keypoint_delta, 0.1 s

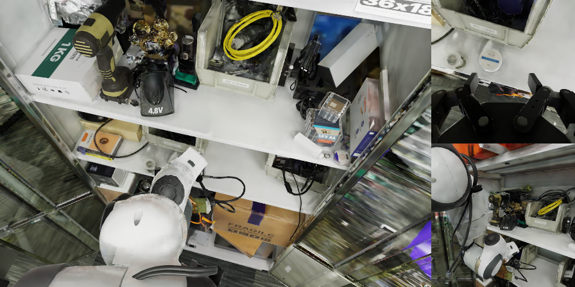R -97 848 445, -1 81 59, 100 0 2, 82. Camera 946, 1 84 54, 100 -1 0

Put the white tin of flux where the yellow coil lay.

R496507504495499500504499500
